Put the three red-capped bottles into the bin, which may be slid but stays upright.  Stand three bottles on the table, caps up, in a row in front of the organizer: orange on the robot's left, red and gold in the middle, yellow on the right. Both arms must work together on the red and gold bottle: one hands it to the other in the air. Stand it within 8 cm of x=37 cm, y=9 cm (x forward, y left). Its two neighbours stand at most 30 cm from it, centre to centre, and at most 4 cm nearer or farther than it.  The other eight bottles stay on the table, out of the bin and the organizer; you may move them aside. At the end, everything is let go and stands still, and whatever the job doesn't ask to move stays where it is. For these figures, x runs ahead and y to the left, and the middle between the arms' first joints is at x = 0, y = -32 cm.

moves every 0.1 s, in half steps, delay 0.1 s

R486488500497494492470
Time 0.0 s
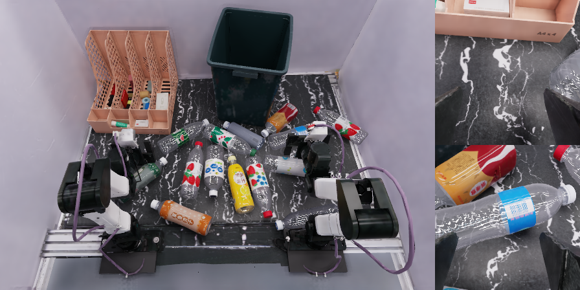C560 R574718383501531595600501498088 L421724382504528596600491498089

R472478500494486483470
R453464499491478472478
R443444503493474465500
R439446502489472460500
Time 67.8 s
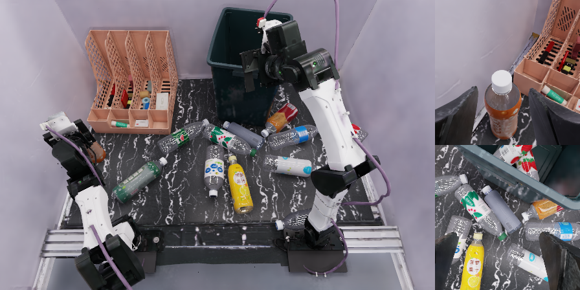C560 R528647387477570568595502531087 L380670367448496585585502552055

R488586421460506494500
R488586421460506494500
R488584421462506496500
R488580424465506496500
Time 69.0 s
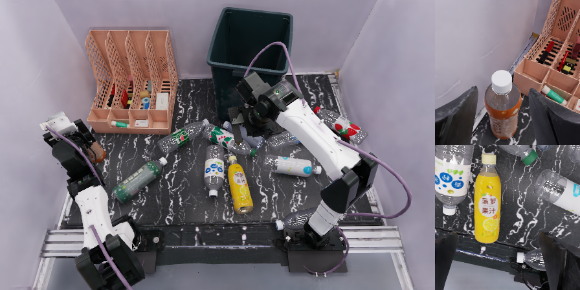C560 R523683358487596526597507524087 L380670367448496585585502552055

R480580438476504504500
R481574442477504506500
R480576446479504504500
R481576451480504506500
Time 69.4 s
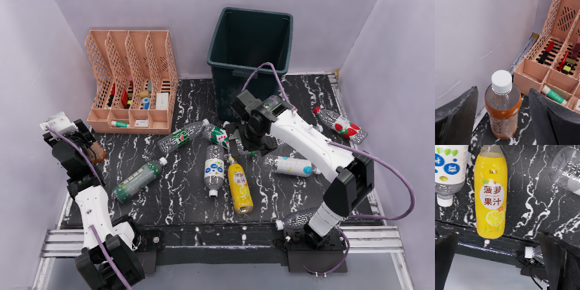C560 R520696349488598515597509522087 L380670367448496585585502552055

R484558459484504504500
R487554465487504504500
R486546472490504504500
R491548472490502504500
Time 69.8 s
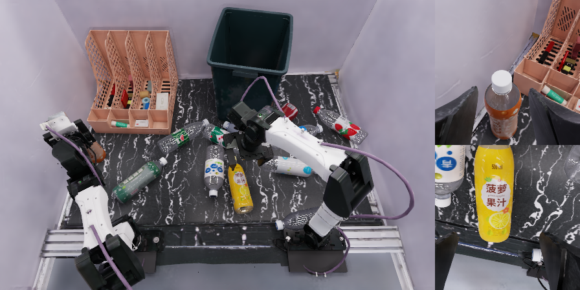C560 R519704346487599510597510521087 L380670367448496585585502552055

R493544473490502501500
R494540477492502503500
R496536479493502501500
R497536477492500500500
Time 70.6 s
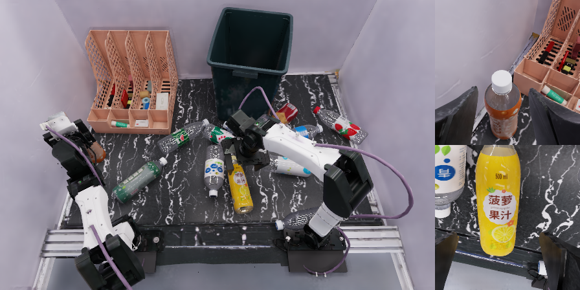C560 R517711345485598510597513520087 L380670367448496585585502552055

R503534477490500496500
R506532477490500496500
R507530476489502494500
R507528476489502494500
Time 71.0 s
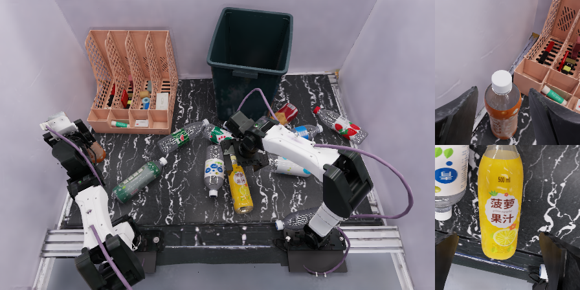C560 R516712345484598511597514520087 L380670367448496585585502552055

R507526476489500494500
R508526477489500494500
R507524479489500494500
R504516484492500497500
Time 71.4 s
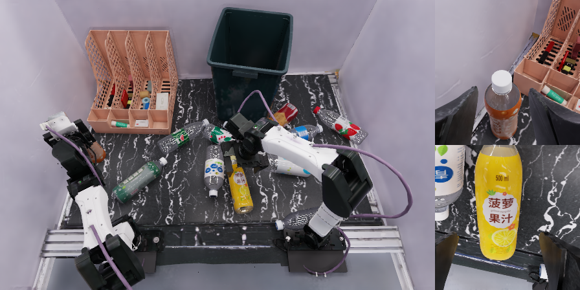C560 R517714344485599509597513520087 L380670367448496585585502552055

R501506490
R503500494
R503498497
hold
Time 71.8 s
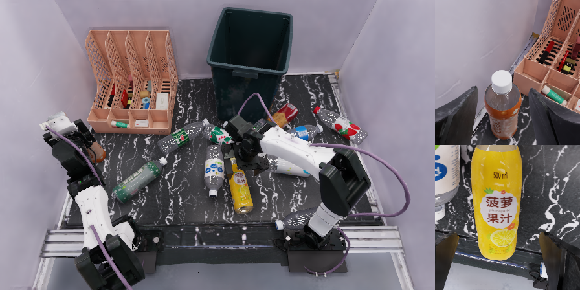C560 R517715343486599507597512520087 L380670367448496585585502552055

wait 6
R497516497
R490534496500502500500
R483554497
R473558504503504503500
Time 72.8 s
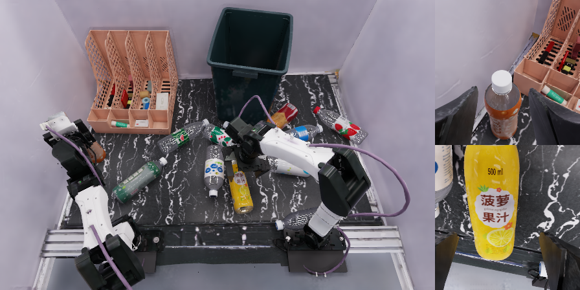C560 R518718341488599504598511519087 L380670367448496585585502552055

R472548511504504504500
R473542516506504506500
R475534520509504506500
R477532520509502506500
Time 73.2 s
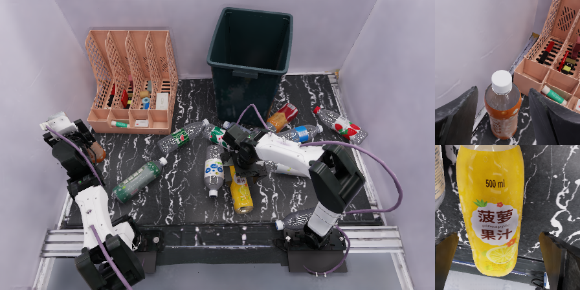C560 R516725340488599503598511518087 L380670367448496585585502552055

R480530517507502504500
R483528517506502503500
R484524516506502503500
R484524516506502503500
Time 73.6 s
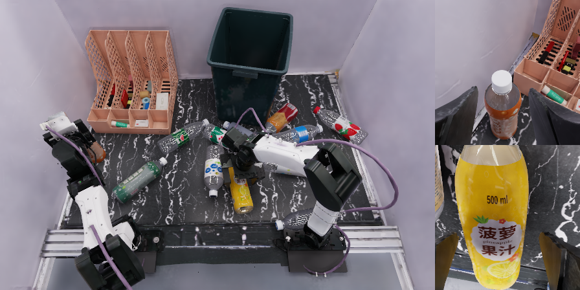C560 R515729340488599504598512518087 L380670367448496585585502552055

R484526513506500503500
R486522514506500503500
R487516513506500503500
R487510513506502503500
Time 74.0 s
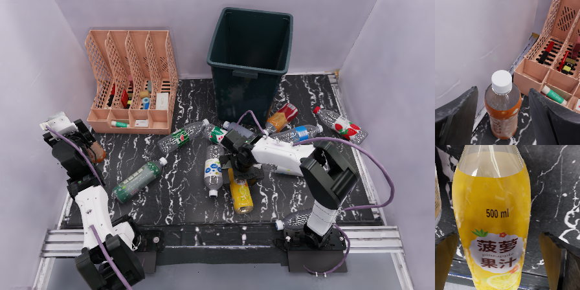C560 R515732340487599504598512518087 L380670367448496585585502552055

R489506511
R489506511
R490506510
R493506510
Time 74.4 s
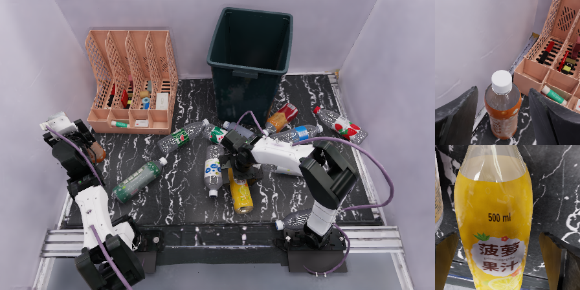C560 R514732341486599505598513518087 L380670367448496585585502552055

R496504507
R499502507
hold
hold
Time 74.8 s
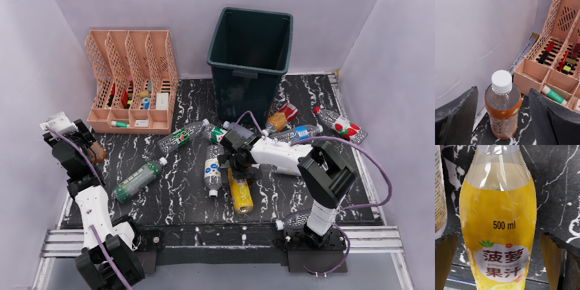C560 R513733342486599506598513517087 L380670367448496585585502552055

hold
hold
hold
R500498500500500500460
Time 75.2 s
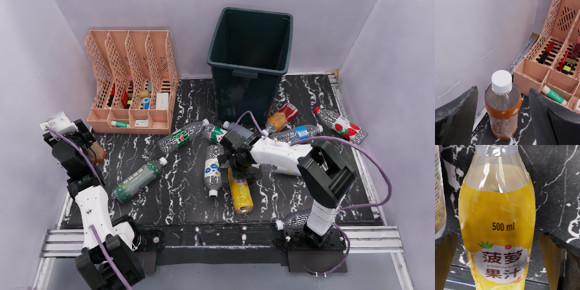C560 R513733342486599506598512517087 L380670367448496585585502552055

R500498500500498500460
R500500500500498500460
R500498500500498500460
R500498500500500500460
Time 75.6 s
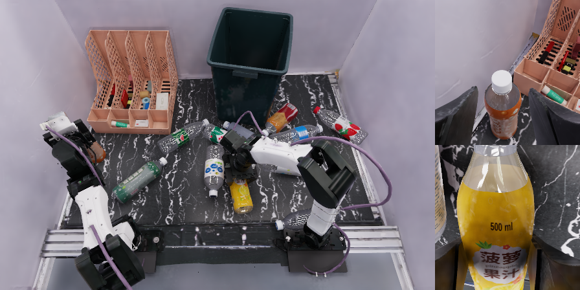C560 R513733342486599506598512517053 L380670367448496585585502552055

R500498500500500500460
R501484499
R501472499
R504440499
R504408499
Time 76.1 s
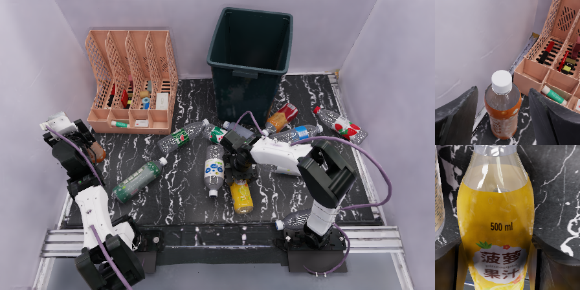C560 R514733342487599506598512517053 L380670367448496585585502552055

R503390500
R507384499
R511416491
R514448489
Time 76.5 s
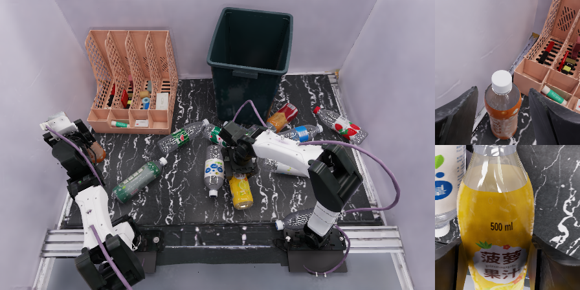C560 R512720343486599507598513517053 L380670367448496585585502552055

R516474487
R511478491
R506478497
R503478500
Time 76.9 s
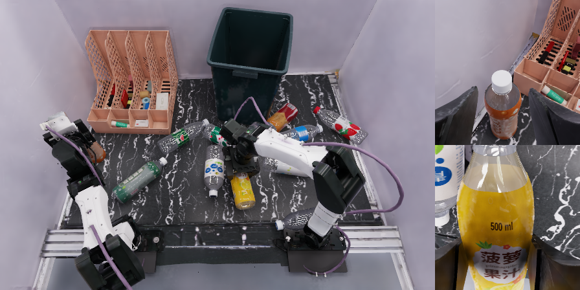C560 R514718341488599505598511517053 L380670367448496585585502552055

R501478501
R499480504
R499486504
R499496501
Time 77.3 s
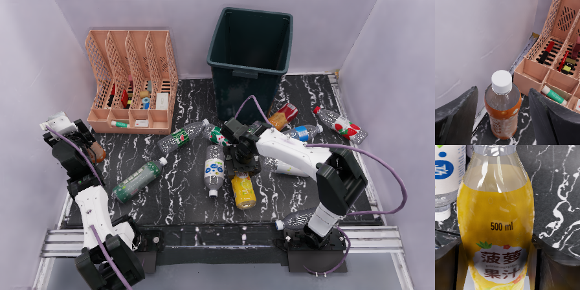C560 R514716341487599506598512518053 L380670367448496585585502552055

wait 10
R473484510507494510490
R446464520516490518490
R411442533524486530490
R381424546534482539490
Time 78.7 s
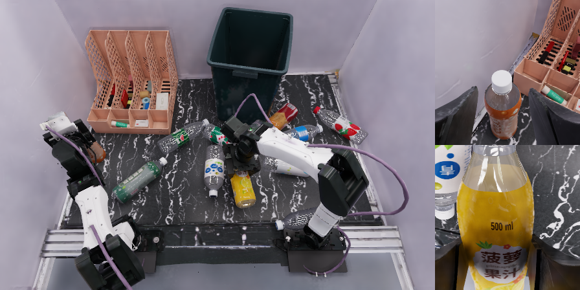C560 R512714343484598509597514519053 L380670367448496585585502552055

R374426544534482539490
R380438541533482535490
R388450539530484530490
R414470533523488523490
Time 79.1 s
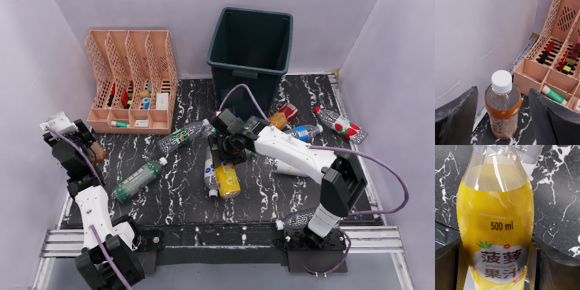C560 R496702349465591522591528531053 L380670367448496585585502552055

R412474531523488523490
R408470536526488523490
R393462540530486527490
R405464536526488523490
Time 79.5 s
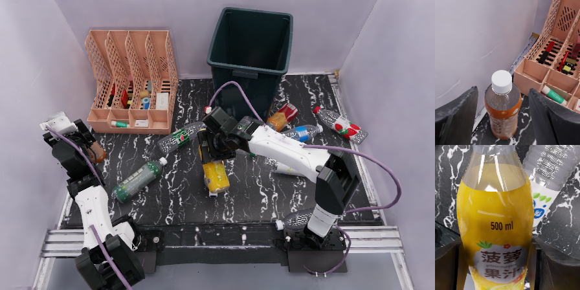C560 R485700352456586526587532538053 L380670367448496585585502552055

R407466540528490523490
R405466544533490521490
R394464550537490523490
R410468540531492520490
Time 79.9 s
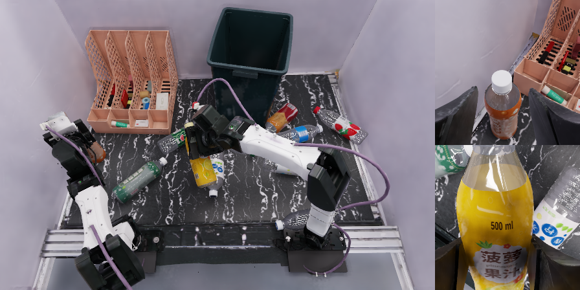C560 R476698355449580531583535545052 L380670367448496585585502552055

R410466543533492521490
R407464546535492521490
R394460553541490524490
R384460551543490525490
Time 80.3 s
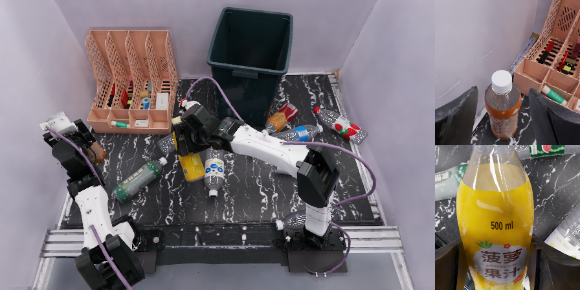C560 R464696361442572538577534553052 L380670367448496585585502552055

R383458550545490525490
R388456550545492525490
R387452551547492527490
R387450548548492528490
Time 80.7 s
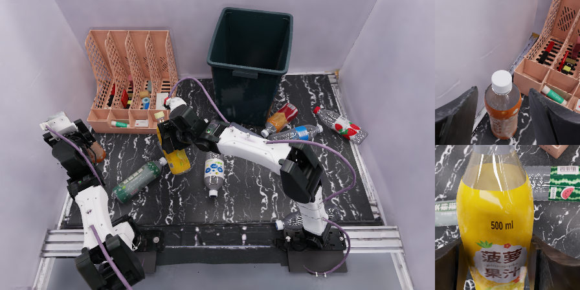C560 R452695366436563544572531562052 L380670367448496585585502552055

R397450544547494527490
R394452541550494530490
R393450540554494531490
R410450534547496530490
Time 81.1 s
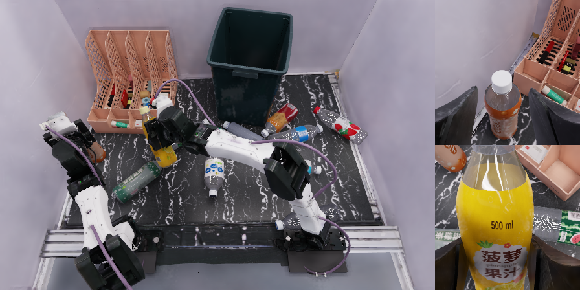C560 R439695372429550550567524570052 L380670367448496585585502552055

R415454529548496531490
R419452527551496534490
R424450523555496541490
R429454517557494542490
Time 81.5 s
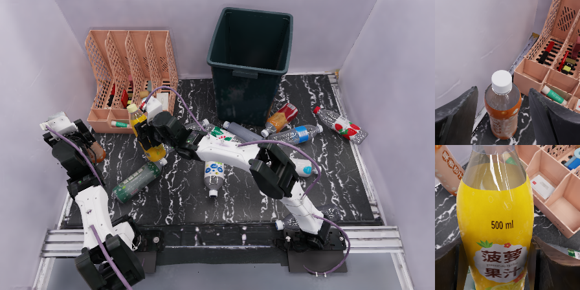C560 R428695377423532555562515577052 L380670367448496585585502552055

R446460506554496542490
R462470499551496539490
R476484493544496535490
R483492492538496532490
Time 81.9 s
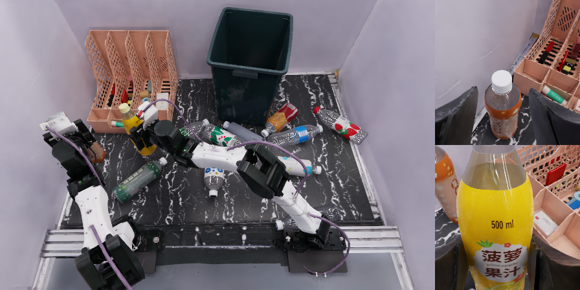C560 R422695380418509557558506582052 L380670367448496585585502552055

R489502489531496528490
R490506484527496527490
R491520483518496521490
R491534483514496517490
